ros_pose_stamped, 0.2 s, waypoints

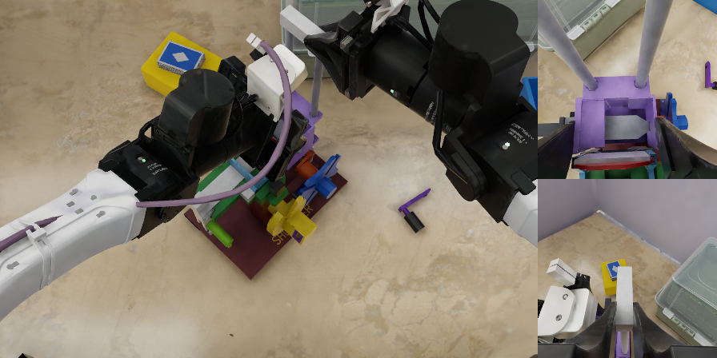R 376 -46 337, 70 70 -14, 71 -71 0, 16. L 359 -3 172, 63 -64 -45, -71 -71 1, 78. Camera 1 1 849, 38 1 -93, 0 -100 -1
right_pose: {position: {x: 0.3758, y: -0.0464, z: 0.3367}, orientation: {x: -0.697, y: -0.287, z: -0.608, w: 0.251}}
right_gripper: {position: 0.0159}
left_pose: {position: {x: 0.3591, y: -0.0033, z: 0.1718}, orientation: {x: 0.785, y: -0.325, z: 0.485, w: 0.204}}
left_gripper: {position: 0.0779}

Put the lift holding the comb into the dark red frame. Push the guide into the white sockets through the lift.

right_pose: {position: {x: 0.3765, y: -0.0460, z: 0.3335}, orientation: {x: -0.693, y: -0.292, z: -0.607, w: 0.258}}
right_gripper: {position: 0.0000}
left_pose: {position: {x: 0.3610, y: -0.0013, z: 0.1717}, orientation: {x: 0.789, y: -0.318, z: 0.484, w: 0.203}}
left_gripper: {position: 0.0371}
